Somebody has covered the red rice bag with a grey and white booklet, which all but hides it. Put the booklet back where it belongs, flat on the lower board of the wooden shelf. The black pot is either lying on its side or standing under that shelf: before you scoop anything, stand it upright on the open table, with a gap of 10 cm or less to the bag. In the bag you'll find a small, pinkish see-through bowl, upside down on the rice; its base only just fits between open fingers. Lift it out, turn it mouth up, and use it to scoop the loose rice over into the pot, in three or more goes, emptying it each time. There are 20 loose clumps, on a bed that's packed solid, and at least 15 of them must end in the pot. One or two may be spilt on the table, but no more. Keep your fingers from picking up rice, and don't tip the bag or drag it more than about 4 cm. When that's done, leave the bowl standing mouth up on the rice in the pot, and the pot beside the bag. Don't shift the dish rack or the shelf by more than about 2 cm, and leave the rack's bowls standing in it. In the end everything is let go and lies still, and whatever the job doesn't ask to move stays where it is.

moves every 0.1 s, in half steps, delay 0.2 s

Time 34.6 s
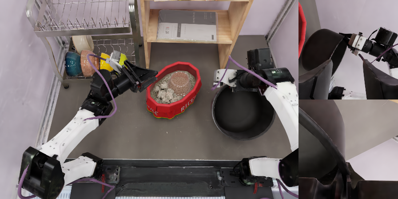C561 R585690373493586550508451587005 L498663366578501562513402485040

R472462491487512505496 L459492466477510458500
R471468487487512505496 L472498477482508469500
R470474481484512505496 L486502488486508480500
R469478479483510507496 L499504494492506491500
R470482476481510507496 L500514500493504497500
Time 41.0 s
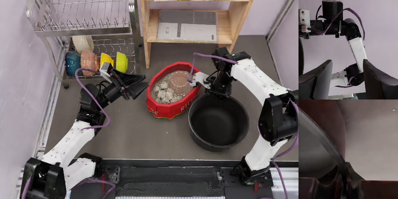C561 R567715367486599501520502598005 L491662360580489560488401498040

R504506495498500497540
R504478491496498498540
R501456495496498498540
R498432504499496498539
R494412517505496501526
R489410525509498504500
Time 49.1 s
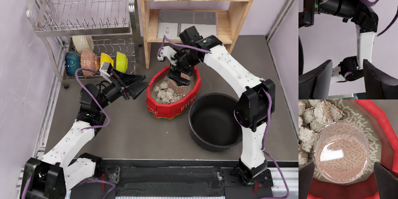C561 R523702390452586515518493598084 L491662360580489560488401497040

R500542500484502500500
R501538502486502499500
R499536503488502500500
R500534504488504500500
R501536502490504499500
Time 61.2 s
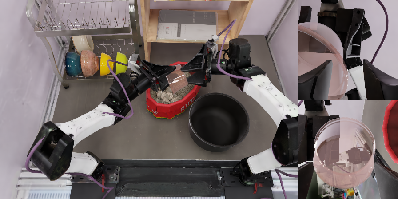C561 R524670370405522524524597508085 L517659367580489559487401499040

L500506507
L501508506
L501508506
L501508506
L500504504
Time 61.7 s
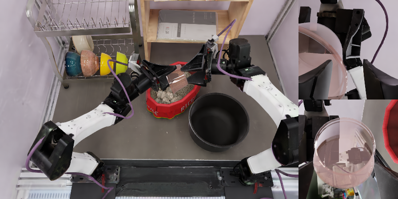C561 R524670370405522524524597508085 L517659367579489560488401498040

hold
hold
hold
L500498500500502500460
L500498500500502500460
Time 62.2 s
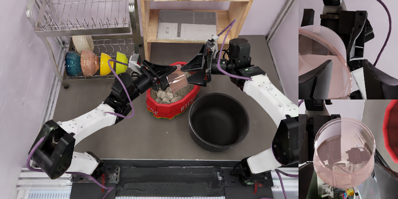C561 R524670370405522524524597508085 L517660368579489560489401497040

L500500500500502500474
L501498497496504498495
L501498495496504498495
L501498495496504498495
L501498495
L501498495
L501498495
L501498495
L501498495
L501498495
L501498495
L501498495
L501498495
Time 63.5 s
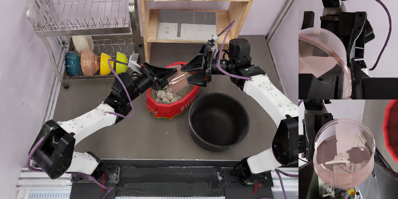C561 R524670370405522523524597507085 L517660368579490561490401496006

L502498496
L502496496
L502498496
hold
hold
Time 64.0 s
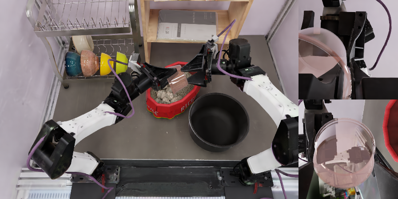C561 R524670370405522523524597507085 L517660368579490560490401497006

hold
hold
hold
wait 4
R510494506504500500514
R522492510
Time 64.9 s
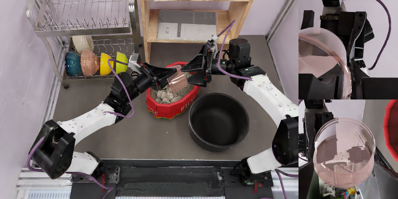C561 R524670370405522523524597507085 L517660368579490560489401497006

R536488514
R547492516499502498500 L498500501507498503495
R561504517496506489500 L507528535502486522495
R572516515497508479500 L517554564496478540495
R584522520499512470500 L529566585489474548495
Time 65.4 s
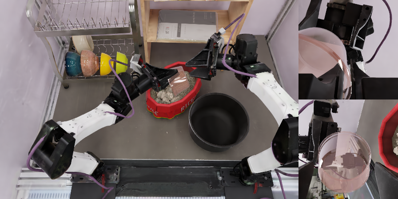C561 R530666376407520530527594522085 L518659366581489557486401502006

R589530521499516468500 L533584592485474553495
R592540522498520466500 L530594589482474555495
R591546520497520464500 L526594587484474556495
R591544520498522466500 L524588583486476555495
R590540523501522467500 L523584582488476554495
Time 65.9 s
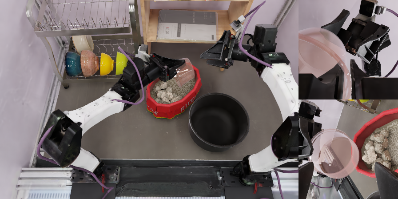C561 R547665386416530546548580535085 L527661380577507564503400507006

R592538522502522468500 L522578580491478547495
R591534525504522467500 L523570577493480544495
R590534526505522469500 L514574564501484532495
R590532526508524470500 L509578550504488523495
R560530511498516480500 L498600532506490518495
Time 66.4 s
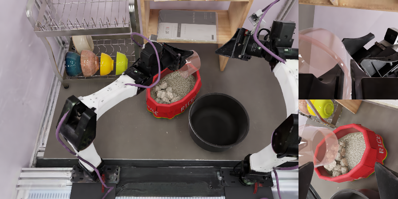C561 R566666395433537564570559540085 L535666393569521569517402513006

R533526501490510492500 L494608525510492513495
R508524490485504502500 L486626520508492514495
R498520485482504508500 L483636519508490514495
R496520481480504509500 L454668520498478532495
R496518481479504512500 L427698518486466548495
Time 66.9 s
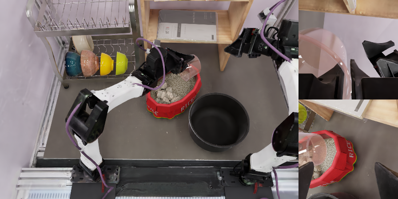C561 R574668399442540571579546540085 L536679396568523569519403513006

R495518480479504512500 L392662510488448547495
R496518481481502511500 L374618503494436541495
R495516484485502509500 L362580487498432536495
R495512487490500506500 L352576474495428538495
R495508491493498504500 L366586454484434544495
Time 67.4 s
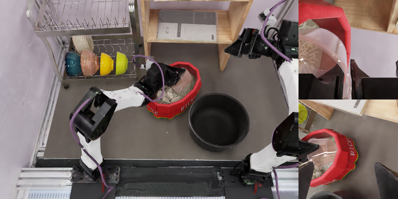C561 R574669398442542570579550536085 L528700396552532579525406522006

R495506496 L383594437478442550495
R496504498 L407602418467456554495
L422608400459470557495
L446600404446494558495
L462588416436512561495
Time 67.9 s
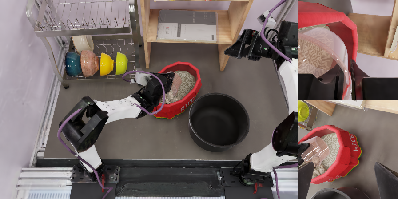C561 R573670397441544568578553534085 L516700390523535591521407531006

L472576437430524562495
L480568442428532563495
L480576451423530566495
L471586463424524575495
L463584473428518578495
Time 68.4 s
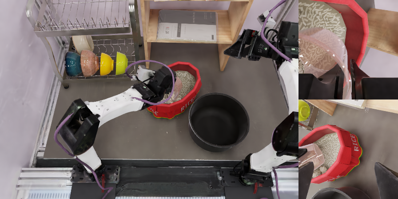C561 R573670396440543568577553534085 L520698385521561577537422551006

L454578474430516579495
L452570477436516577495
L451566480440518575495
L463534485462528565495
L473506486480540556495
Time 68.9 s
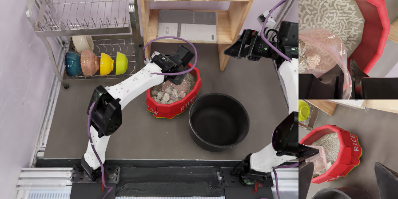C561 R573670396440543568577553534085 L528701389508584553558452566006

L476458475501554546495
L486420469517564536495
L492408458526568531495
L501396451530570527495
L528400434534570517495
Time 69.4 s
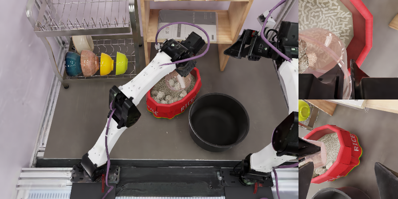C561 R573670396440543568577553534085 L533694390511584553578459548006

L553402424536568506495
L571430409534570506495
L580462397531570509495
L580488397529570513495
L574502398530570515495
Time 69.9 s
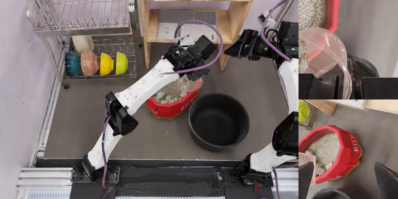C561 R573670397440543568578553534085 L546681376532576557588454512006

L567498402530570512495
L561488403533570508495
L561474406533568501495
L563468407533566497495
L567458421524554479495
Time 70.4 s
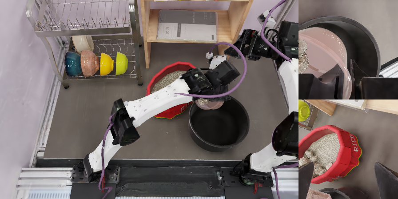C561 R573670397440543568578553534085 L566686351554572544584458466006

L568452434515540466495
L555452467497520448495
L545440490484504433495
L527434510475494422495
L517424525469486416495
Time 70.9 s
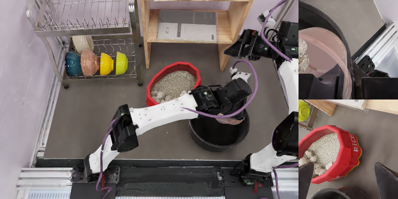C561 R573670397440543568578553534085 L579687335573562530566447447006

L508422537470484413495
L505424539469484412495
L494432534470488413495
L487440529469490416495
L470422525472494417495
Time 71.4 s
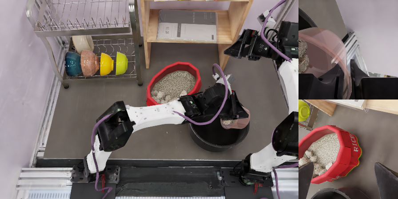C561 R573670397440543568578553534085 L582689337591534524540412473006

L459402524476496417495
L448392526480498414495
L440392528481498413495
L447442532483496431495
L454500536482492450495
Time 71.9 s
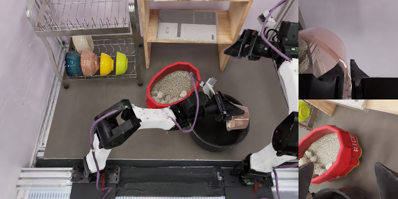C561 R573670397440543568578553534085 L577684339597503522505400493006

L469534530487492475495
L478540525492492491495
L482516520500492496495
L483498519504490495495
L484508521504490500495
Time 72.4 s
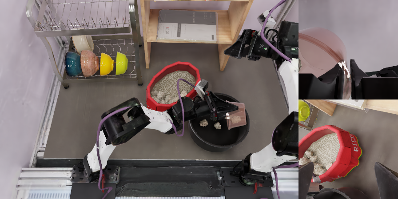C561 R573670397440543568578553534085 L573682341596482523480402505006

L487516522504490502495
L489520521503490505495
L493518516503492505495
L499514510503494505495
L500508504
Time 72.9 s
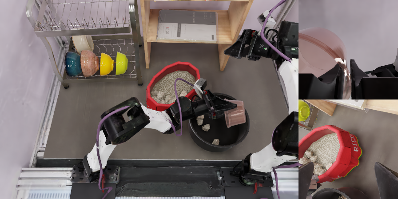C561 R573670397440543568578553534085 L571681343595479524477403504006

L502506503
L501506502
L500504500
L500504500
L502504499
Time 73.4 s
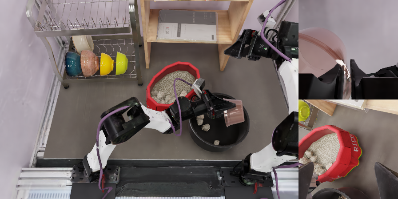C561 R573670397440543568578553534085 L571682343594479526478402502006

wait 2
L503508512493500532495
L504512523489500560495
L493468546492488558495
L480398561501478537496
L463388571504464519496
L451420578501452513496
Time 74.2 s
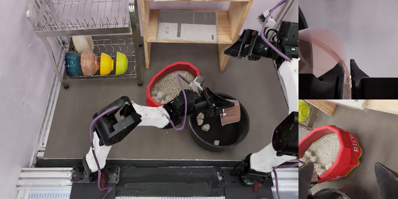C561 R573670397440543568578553534085 L571682349595503531502400506006

L441468581495446515496
L439490585493442516496
L432490585495440515496
L426482583494440513496
L422478581495440512496
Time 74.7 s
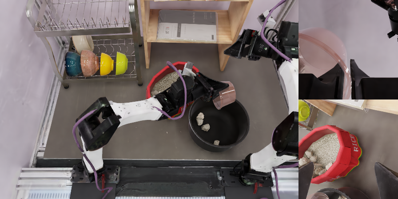C561 R573670397440543568578553534085 L562675363581513557510401508006

L420476580494440510496
L418474581494440510496
L420466580493440509496
L417458579495438508496
L416454578496438505496
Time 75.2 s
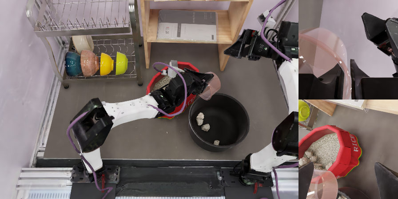C561 R573670397440543568578553534085 L550679376556524579519403516006

L412462575497438507496
L411470574495438508496
L417472575495440508496
L424476575496442505496
L447500564498456501496
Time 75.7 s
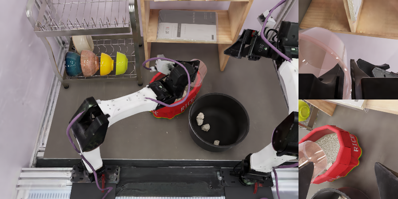C561 R573670397440543568578553534085 L536672390525527593517404523006

L465524551501466497496
L485556530501480495496
L501572518504490491496
L505590509504494491496
L507598508504496491496
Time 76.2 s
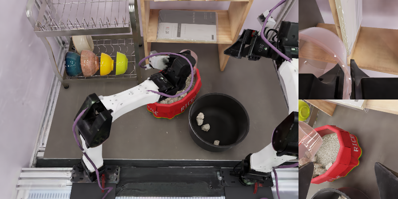C561 R573670397440543568578553534085 L530675398508527596513404526006

L515622494493508500496
L524644479482520508496
L524616453482540508496
L521582434485556506496
L508552416489564504496
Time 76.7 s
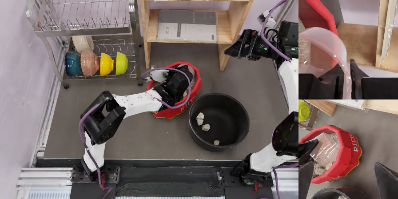C561 R573670397440543568578553534085 L531699396512534593519407531006

L499550401486570508495
L490562390480572517495
L485574384476572519495
L467584397470568527495
L453590405466564532495
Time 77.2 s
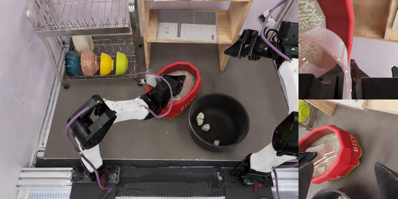C561 R573670397440543568578553534085 L528699386538531587521405524006

L436596424464554538495
L414600437464544545495
L403602446461524560495
L396604457456504575495
L408586473457482581494
